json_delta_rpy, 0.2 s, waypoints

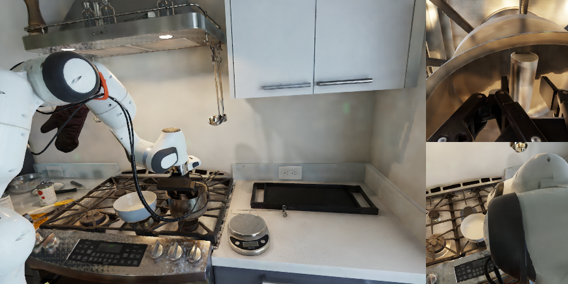R 613 110 86, 17 9 -98, -44 90 0, 43. Camera -12 -566 587, 75 61 -25, 61 -79 -8

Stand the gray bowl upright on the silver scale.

{"arm": {"position": {"x": 7.1, "y": -1.1, "z": 23.3}, "rotation": {"roll": 0.0, "pitch": 0.1, "yaw": -0.4}}}
